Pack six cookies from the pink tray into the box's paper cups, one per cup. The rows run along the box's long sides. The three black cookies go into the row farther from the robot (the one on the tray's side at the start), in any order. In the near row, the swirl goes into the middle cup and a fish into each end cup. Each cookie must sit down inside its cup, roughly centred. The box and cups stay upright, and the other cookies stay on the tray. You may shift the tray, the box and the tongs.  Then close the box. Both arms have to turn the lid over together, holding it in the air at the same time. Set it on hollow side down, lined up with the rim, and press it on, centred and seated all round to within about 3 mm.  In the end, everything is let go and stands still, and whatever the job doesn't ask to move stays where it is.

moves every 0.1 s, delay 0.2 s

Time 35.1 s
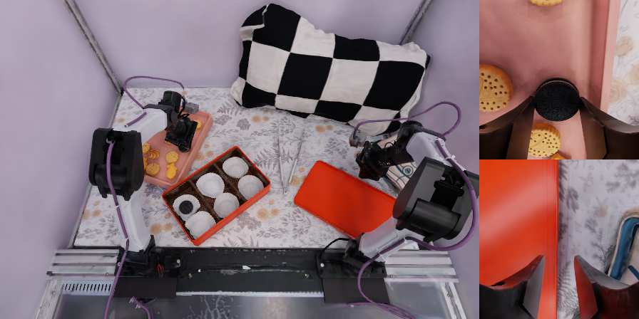C559 R598699350460587528552496585034 L443709392510592537594504466044

L501498499500500500504
L501498499
L501498499
L501499499
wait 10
L500494500
L500490500
L501475497500501500500
L503461495
L511448485501503500500
L519440479503504500500
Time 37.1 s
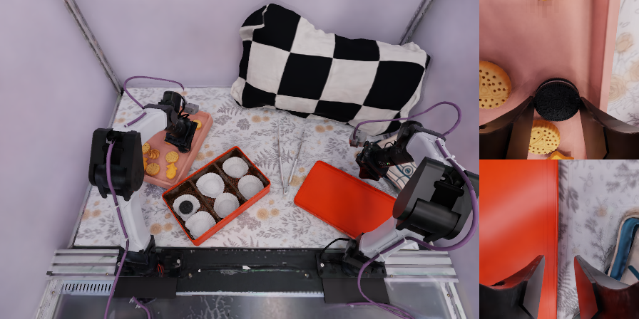C559 R598699350460587528552496585034 L442708391509593535594503466044

L527451469503505500500
L531466464502505500500
L529482462500504500500
L517496469
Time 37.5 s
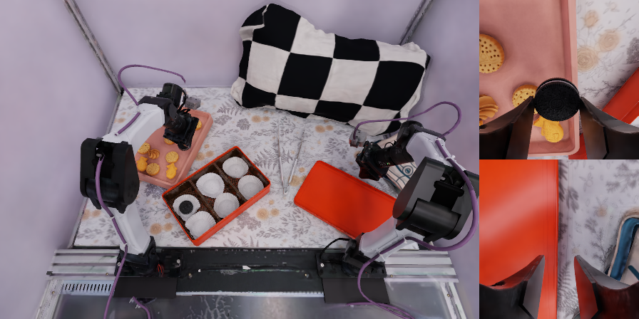C559 R598699350460587528552496585034 L449691383511592538592505461044

L517500471498501500500
L519500471500502500500
L524499465
L522496476502503499500
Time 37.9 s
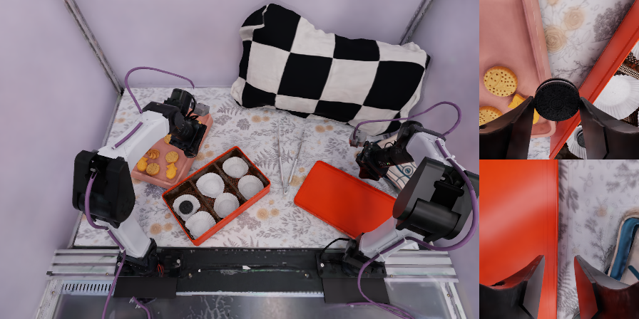C559 R598699350460587528552496585034 L454691374512593534591504458044

L522497479503502499500
L521501479503501499500
L522506474502501499500
L525510474503502499500
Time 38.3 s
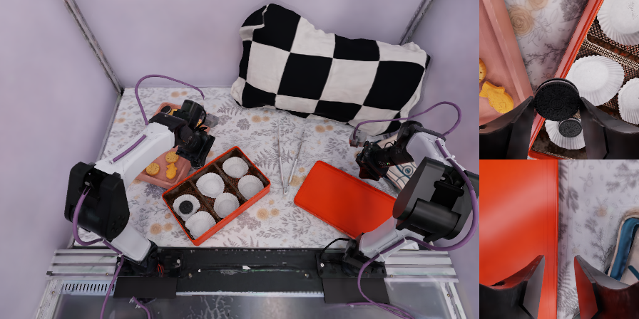C559 R598699350460587528552496585034 L461691363513594533589504454044

L525513479504502498500
L519522488505501498500
L515526496504501498500
L511518505505500497500
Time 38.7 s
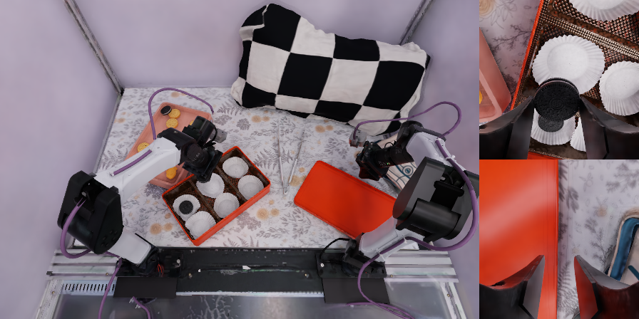C559 R598699350460587528552496585034 L467697350513594530587504450044

L510515511506500497500
L510516513505500497500
L508516510504501498500
L507517509503501498500
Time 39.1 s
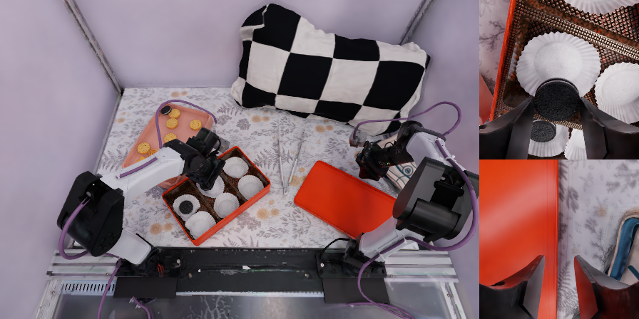C559 R598699350460587528552496585034 L468703350514594532587504451044

L507516508503501498500
L507516508
L507513508
L507512508
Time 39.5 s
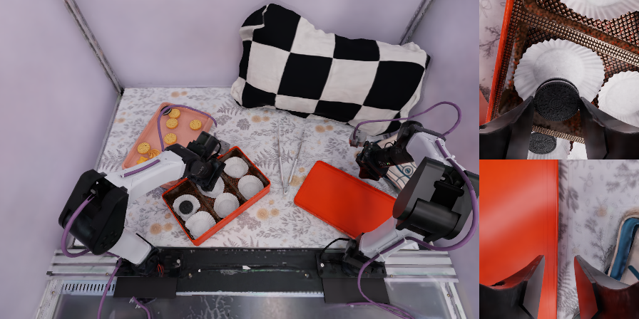C559 R598699350460587528552496585034 L468707350514593533587504451044

L507512507
L506513506
L505512505
L506511505
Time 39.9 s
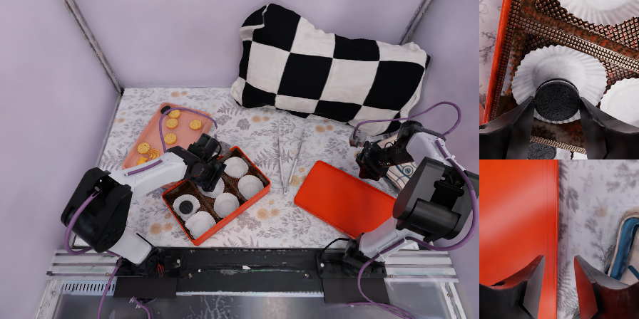C559 R598699350460587528552496585034 L469709351515593534587504451044

L506508506
L506507506
L505506505
L505506504
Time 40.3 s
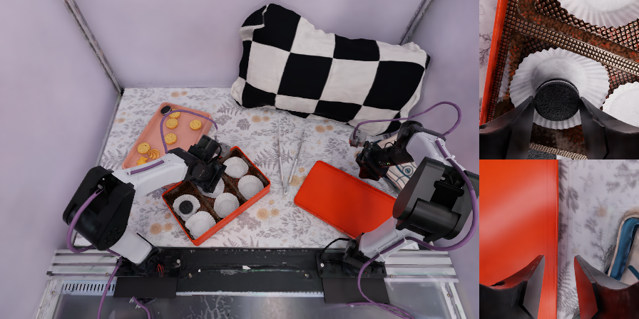C559 R598699350460587528552496585034 L469710351515593534587504451044

L505505504
L504505503
L504505503
L503502502
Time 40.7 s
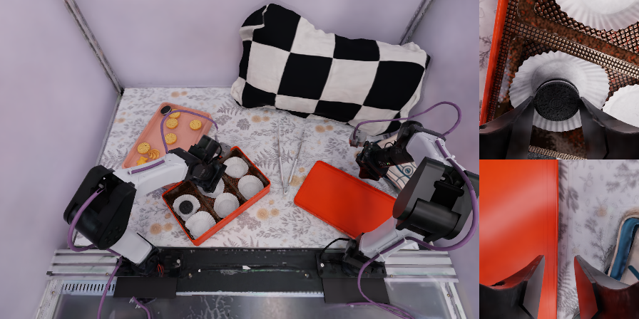C559 R598699350460587528552496585034 L469711351515593534587504450044

L502501502
hold
hold
hold
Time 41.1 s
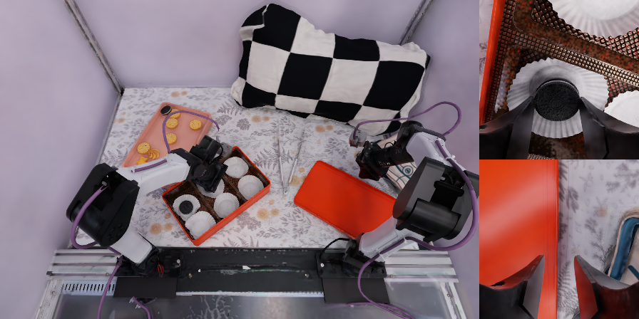C559 R598699350460587528552496585034 L470712352516592535587504450044

hold
L500500499499500501514
L500500499499500501508
L500500499499500501506
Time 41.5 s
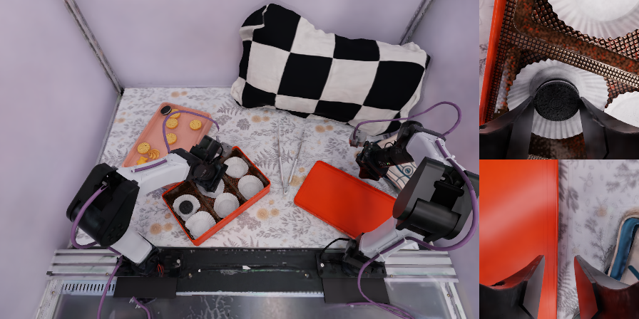C559 R598699350460587528552496585034 L470712352516592535587504450046

hold
L500498500
L500498500
L500498500
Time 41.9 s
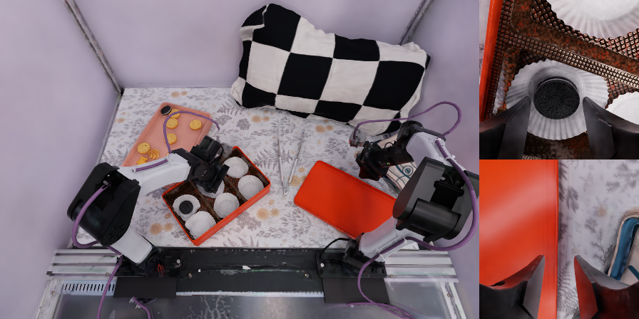C559 R598699350460587528552496585034 L470712352516593535586504450053

L500498501
L500497502
L501498502
L501498502
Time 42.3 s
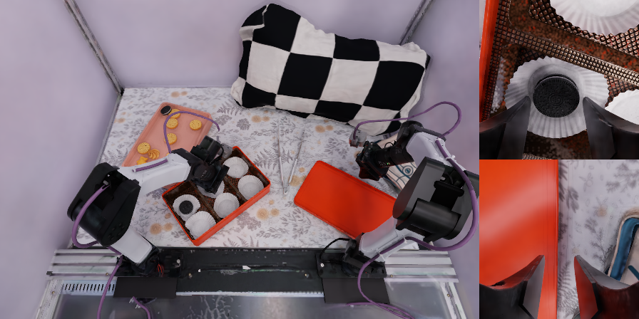C559 R598699350460587528552496585034 L470712351515593534586504450053

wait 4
L500497500
L500494500
L500481500501498499500
L499469501502496499500
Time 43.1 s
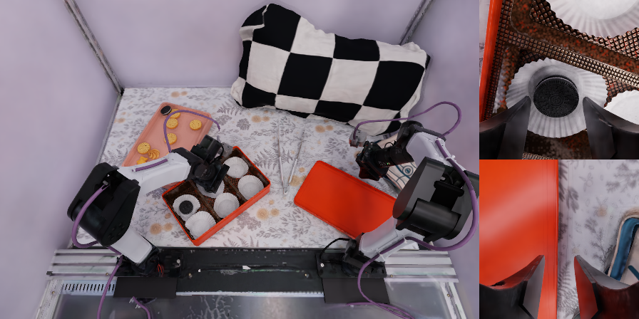C559 R598699350460587528552496585034 L470712352515593534586504450053

L495455507505491499513
L490445513508486498513
L482451522510483498510
L475464527509481499500
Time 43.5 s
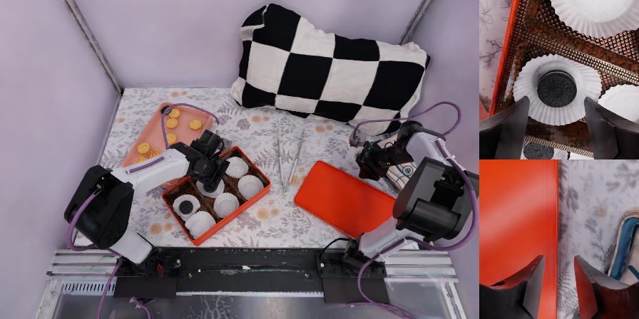C559 R598699350460587528552496585034 L471704353514592536588505453060

L470477529507482500500
L468486533507482501500
L470489537508483500500
L471492540508483500500
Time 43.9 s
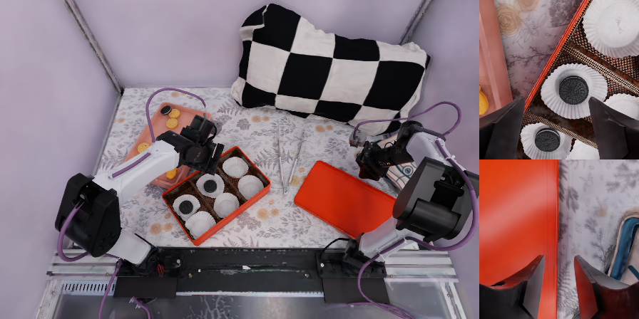C559 R598699350460587528552496585034 L464692362509588547595507470065

L471495544509483499500
L473494548511483499500
L474493550513483498500
L474492551514483498500
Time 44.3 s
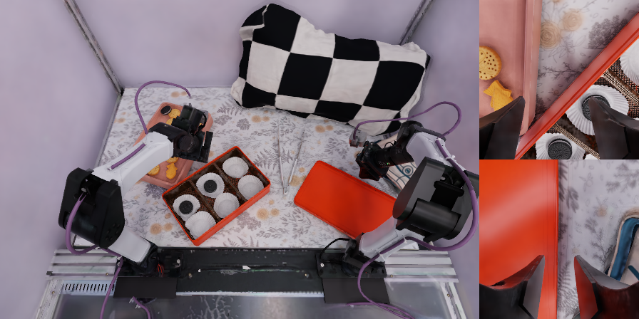C559 R598699350460587528552496585034 L455692372499586551599509486065

L473492552514482498500
L472491552514482498500
L472491552514482498500
L471490552514482498500
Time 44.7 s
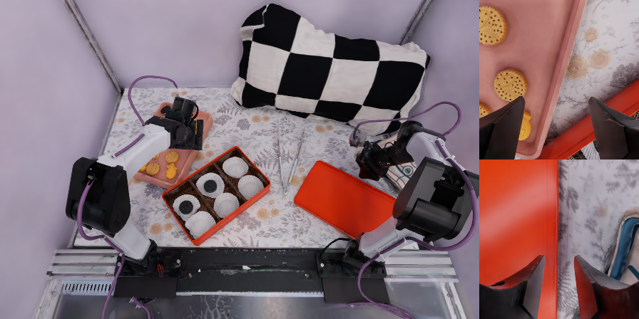C559 R598699350460587528552496585034 L448692384491582557600509503065

L471490551514482498500
L470490551514482499500
L469490550514482499500
L469490549514482499500
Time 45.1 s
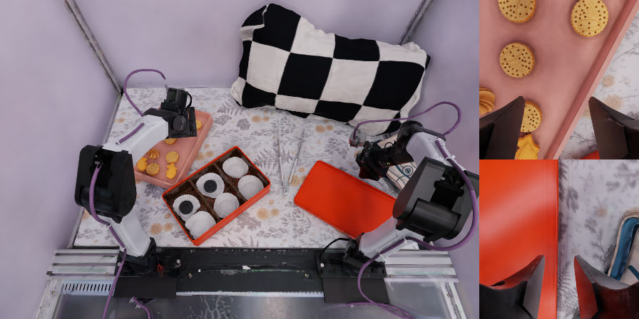C559 R598699350460587528552496585034 L441692395484578561598507517065

L468490549515482499500
L467490549515481499500
L467490548514481499500
L466490549514481499500
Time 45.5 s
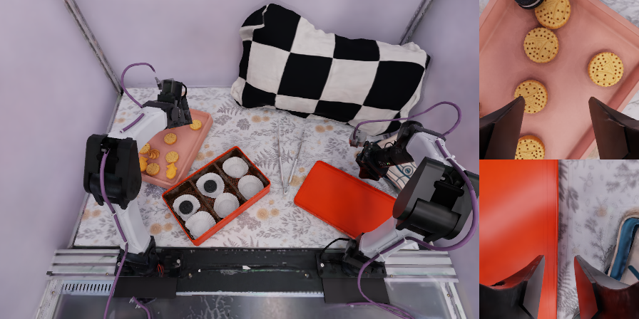C559 R598699350460587528552496585034 L433692409473572564594504535065

L466491547514481499500
L467493542513482500500
L473493531511486500500
L476494526510488500500
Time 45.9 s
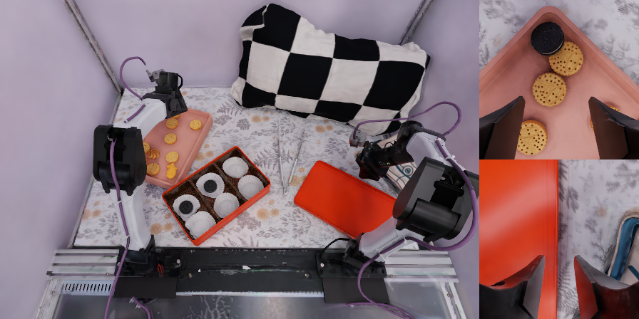C559 R598699350460587528552496585034 L426692420465567565588500548065

L479494523510489500500
L479493524510489500500
L480495521509490500500
L481495518508491500500
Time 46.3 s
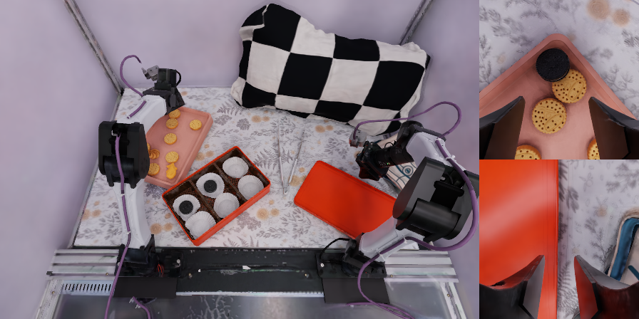C559 R598699350460587528552496585034 L422693427458564565583497556065

L482494516507492501500
L484493513507494501500
L485494512507494501500
L485496511506494501500
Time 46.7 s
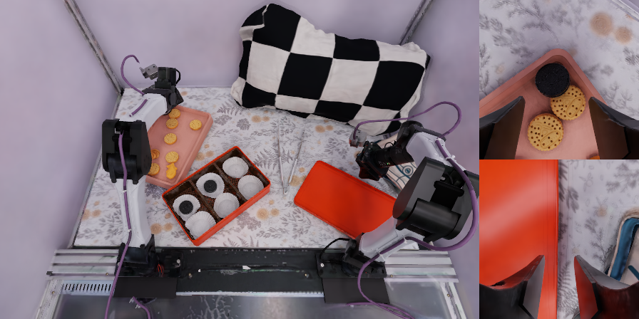C559 R598699350460587528552496585034 L420694431455562564580495560065

L484498513506493500500
L484498512506494500500
L485496509506494501500
L486494506505495501500
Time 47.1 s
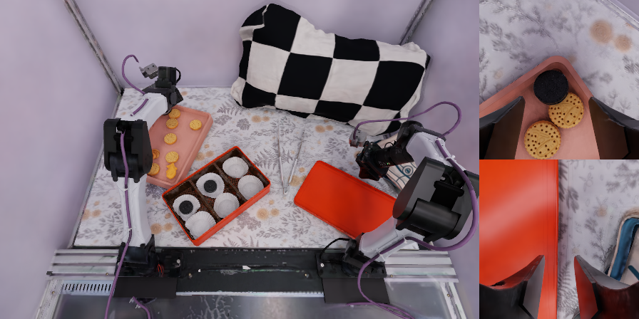C559 R598699350460587528552496585034 L419695433453561564578494562065

L488493506505496501500
L489493506505497501500
L489493506505497501500
L490494506504497501500
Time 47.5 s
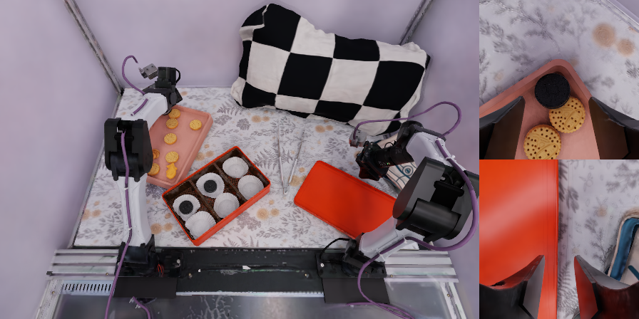C559 R598699350460587528552496585034 L418695433452561563577494564065

L493496504503498501500
L497498502
hold
hold
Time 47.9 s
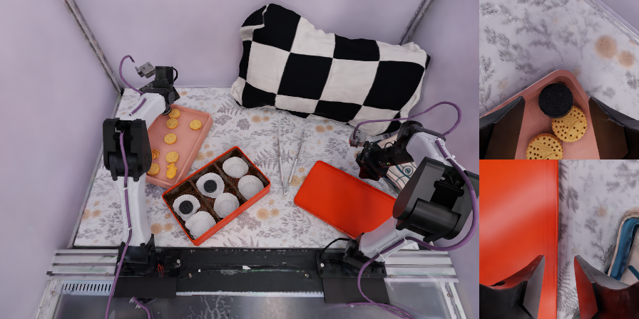C559 R598699350460587528552496585034 L415693434450558565575492565065

L502502499
L502502499
L501502499
L502502499
L501502499
L501502499
L501502499
L501502499
L501502499
L501502499
L501502499
L501502499
L501502499
L501502499
L500502499
L500503498498497498494
L501504497498495496494
L503507496496490493488
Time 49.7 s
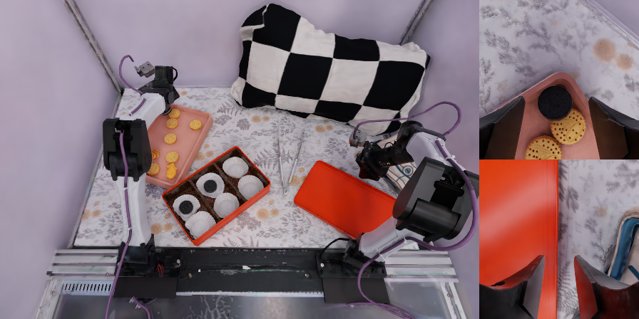C559 R598699350460587528552496585034 L415693434450557565575492566065

L503507495496485491491
L502508495496485492494
L501512492496486493500
L501516490496491496500
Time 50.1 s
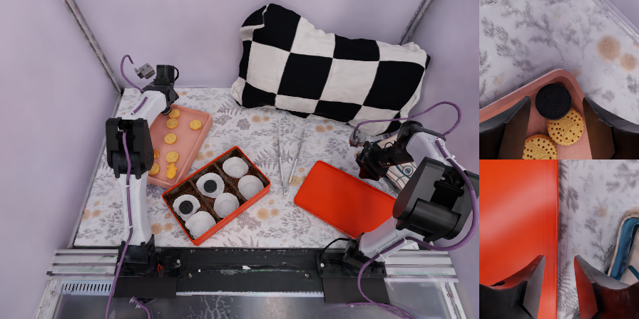C559 R598699350460587528552496585034 L415696435448563558568489572052

L502516492497494498500
L502510495499496499500
L501508497
L501510497
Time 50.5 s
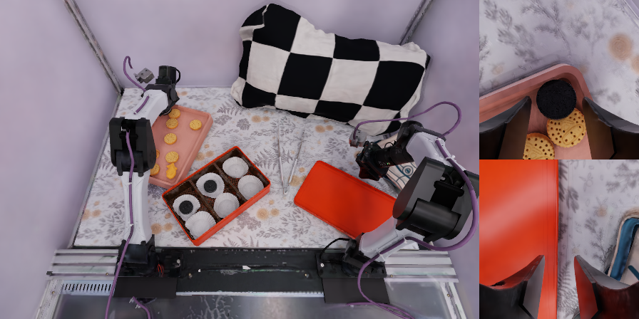C559 R598699350460587528552496585034 L415701433447566553563488577052

L500512497
L500513498
L499512499
L499510500
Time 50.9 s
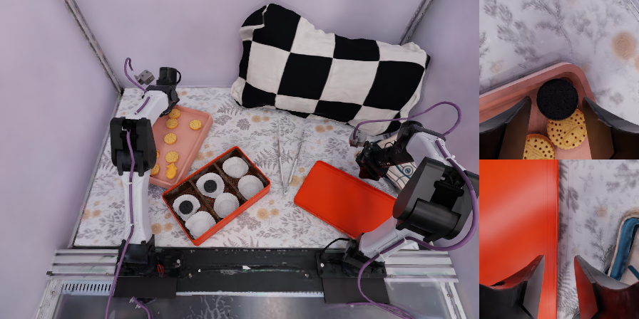C559 R598699350460587528552496585034 L415703433447567552562489577052

L499507500
L499504500
L499503500
L499502499
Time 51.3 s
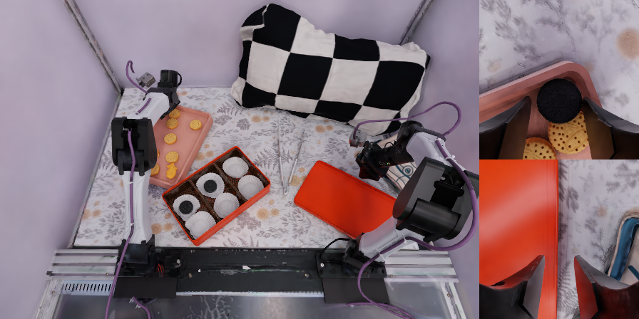C559 R598699350460587528552496585034 L415705433447567552562489577052

L499502499
L499502499
hold
hold
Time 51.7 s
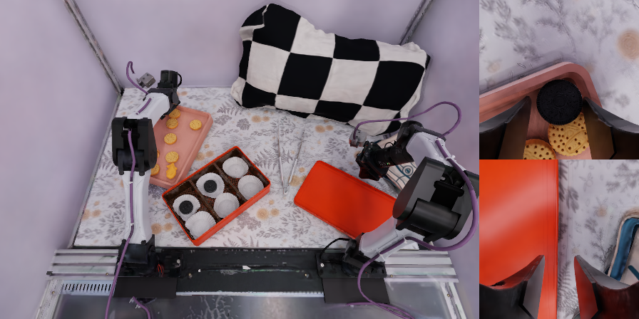C559 R598699350460587528552496585034 L415706433447567552562489578052

hold
hold
hold
L502500500500501500494
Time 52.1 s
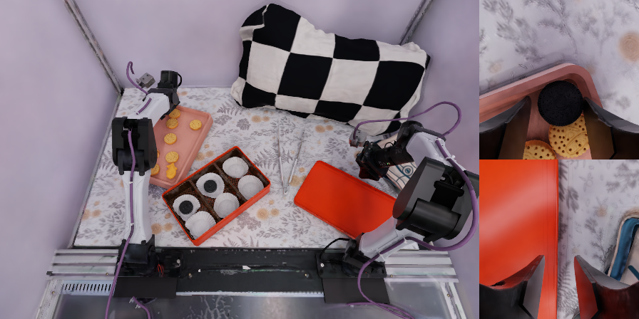C559 R598699350460587528552496585034 L415706433446566552561489578052

L503499501500501500494
L503499501500501500488
L501499501500500500488
L500499501500500500488
L500499501500500500494
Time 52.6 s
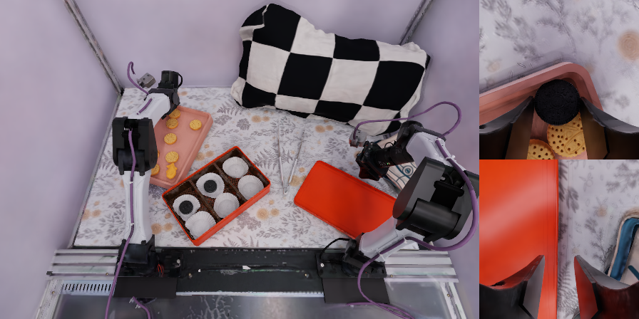C559 R598699350460587528552496585034 L415706433446566552561489578045

L501498501500500500494
L500498501500500500494
L500498501500500500504
hold
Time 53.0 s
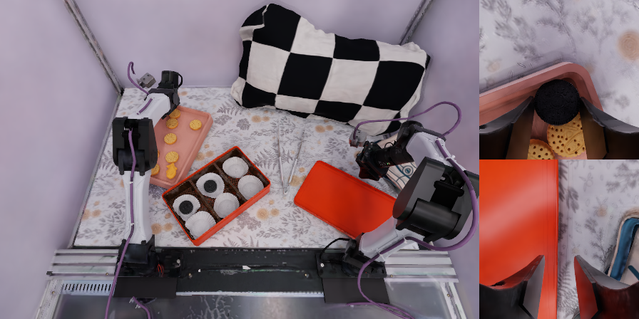C559 R598699350460587528552496585034 L415706433446566552561489578044

hold
hold
hold
hold
L500494500
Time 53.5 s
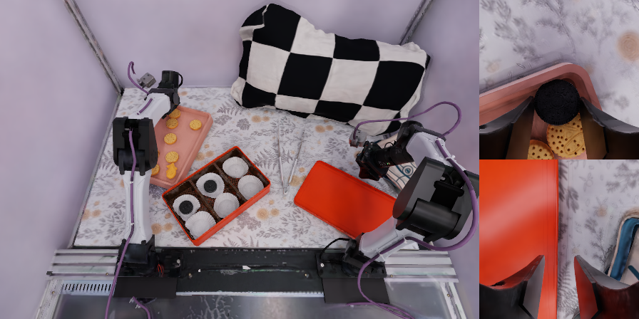C559 R598699350460587528552496585034 L415706433446566552561489578044

L501490500
L503477497500501500500
L506465495500502500500
L517458484499504500500
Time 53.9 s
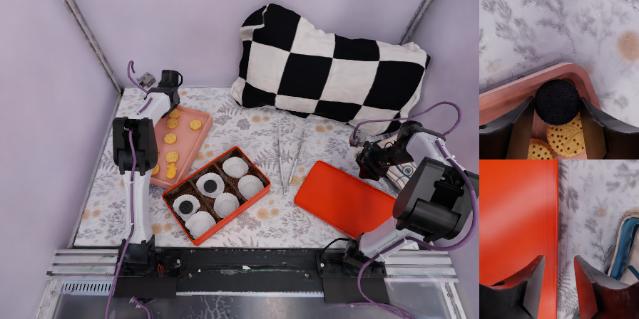C559 R598699350460587528552496585034 L415704433446566551561489578044

L528449474499507501500
L536451467500508501500
L539456463501508501500
L536467463501507501500
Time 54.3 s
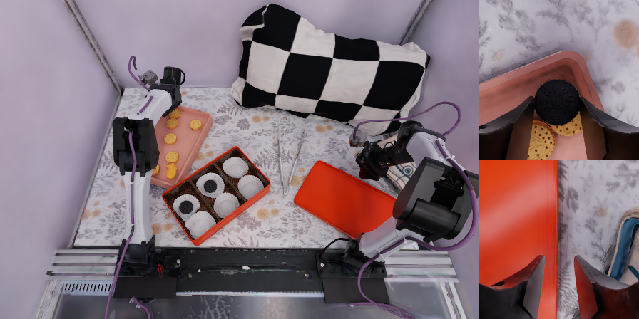C559 R598699350460587528552496585034 L420700429447568551564493577044

L522480472501504501500
L519487472500503501500
L520488471501502501500
L525486466501503501500
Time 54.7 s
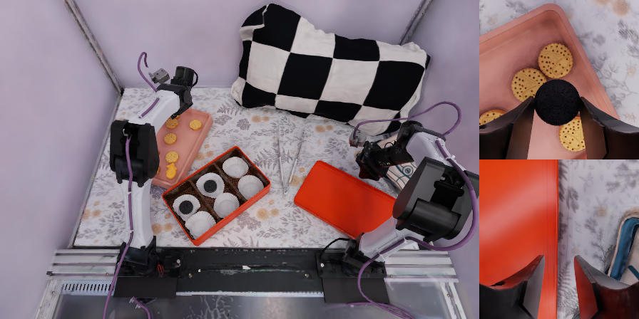C559 R598699350460587528552496585034 L433693420452569554571494570044

L522480474503503500500
L524478475504503500500
L522481473504503500500
L525486466502503501500
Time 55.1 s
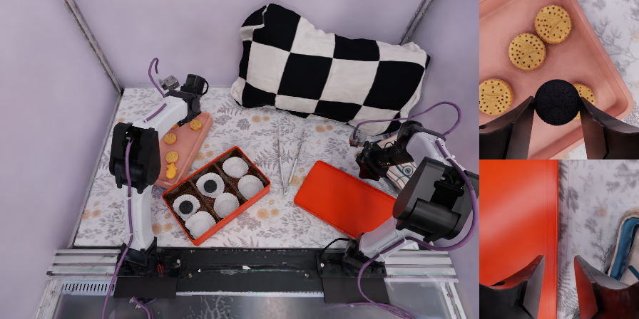C559 R598699350460587528552496585034 L443693412455570556575496566044

L519487472502502500500
L522485473503502500500
L521486471502502500500
L524488465501503501500
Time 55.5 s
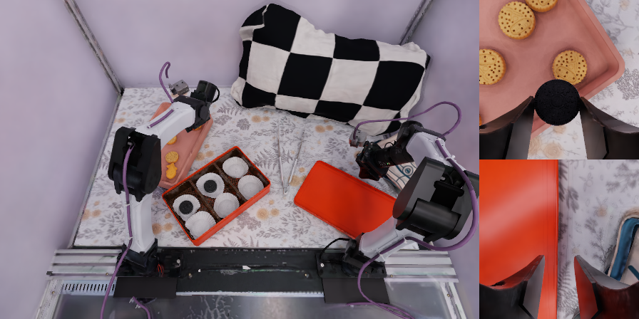C559 R598699350460587528552496585034 L450693405457570557578497563044

L518488471
L519488469501502501500
L518489468501502501500
L521491463500502502500
